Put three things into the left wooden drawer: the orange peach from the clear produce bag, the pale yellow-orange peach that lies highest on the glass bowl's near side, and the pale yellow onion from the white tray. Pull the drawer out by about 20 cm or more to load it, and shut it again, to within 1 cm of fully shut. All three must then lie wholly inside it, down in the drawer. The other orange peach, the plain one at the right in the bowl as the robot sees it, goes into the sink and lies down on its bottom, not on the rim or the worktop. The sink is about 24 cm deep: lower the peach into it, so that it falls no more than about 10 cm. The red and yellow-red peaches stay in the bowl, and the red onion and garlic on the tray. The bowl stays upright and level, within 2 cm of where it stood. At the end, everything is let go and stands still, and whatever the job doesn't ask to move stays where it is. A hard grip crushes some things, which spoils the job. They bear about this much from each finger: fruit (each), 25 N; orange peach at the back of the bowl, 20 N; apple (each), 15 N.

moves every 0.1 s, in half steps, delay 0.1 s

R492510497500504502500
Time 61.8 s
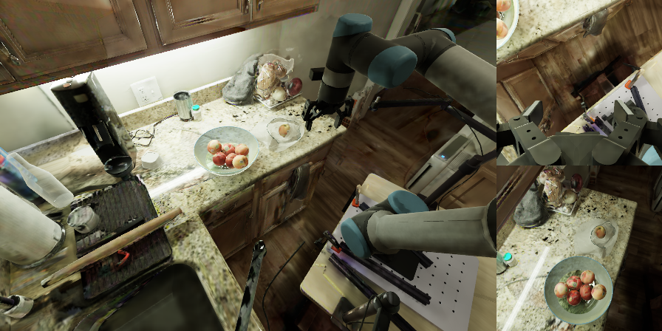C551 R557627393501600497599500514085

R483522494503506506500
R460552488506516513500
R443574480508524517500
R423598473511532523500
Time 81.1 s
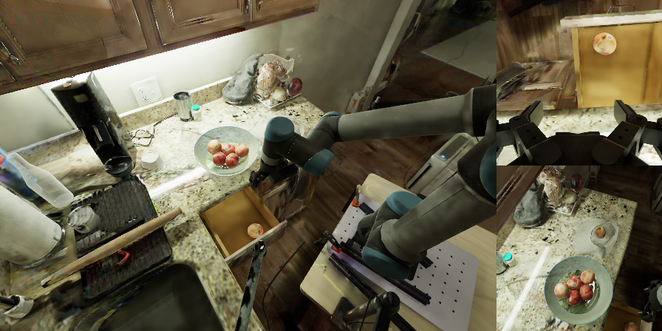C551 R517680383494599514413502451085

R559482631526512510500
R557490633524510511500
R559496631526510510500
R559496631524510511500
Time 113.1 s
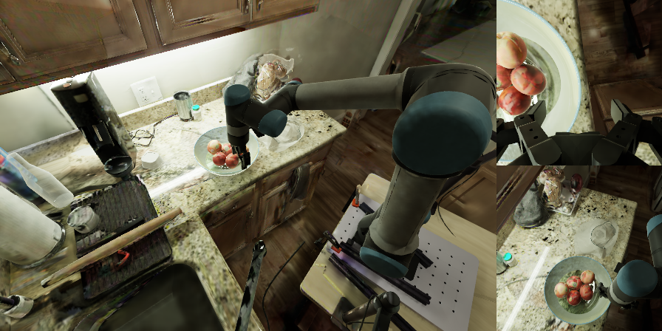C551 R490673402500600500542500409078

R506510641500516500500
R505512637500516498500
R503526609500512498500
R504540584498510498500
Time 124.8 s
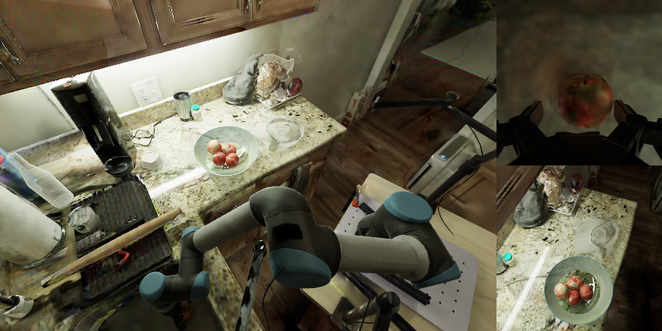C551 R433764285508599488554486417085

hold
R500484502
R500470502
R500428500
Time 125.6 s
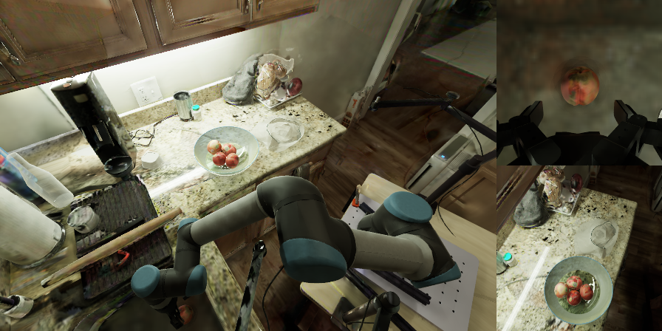C551 R434745286508599488554485417085

R500340498
R498352498
R498364498
R498400498
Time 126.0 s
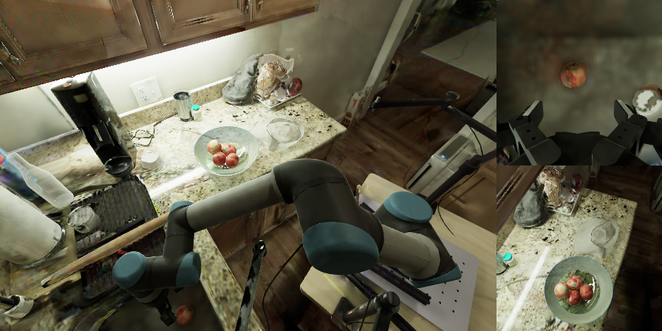C551 R434719286509599488554485417085

R498428498
R498464498
R498478498
R498488498
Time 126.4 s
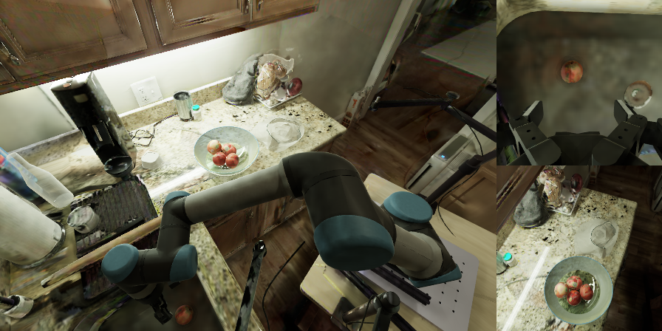C551 R434708286509599488554485417085

R498490498
R500492498
R500496498
hold
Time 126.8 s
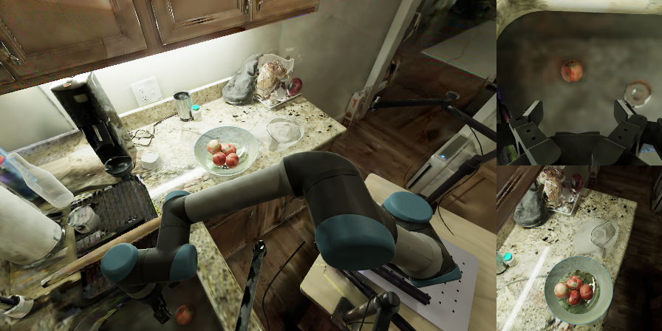C551 R433707285508599488554486417085

hold
hold
hold
hold
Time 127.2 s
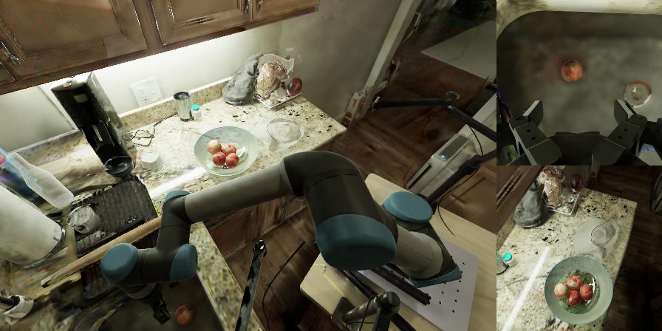C551 R433707285508599488554486417085

hold
hold
hold
hold
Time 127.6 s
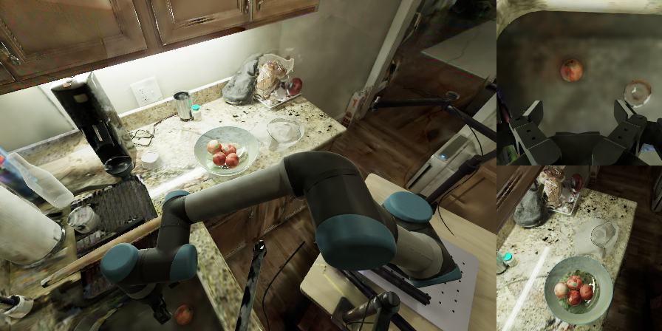C551 R433707285508599488554486417085

hold
hold
hold
hold
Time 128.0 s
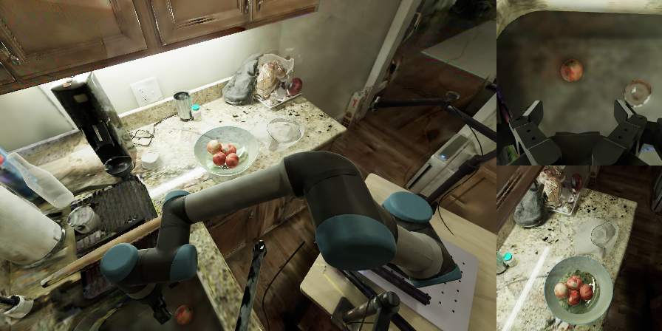C551 R433707285508599488554486417085

done
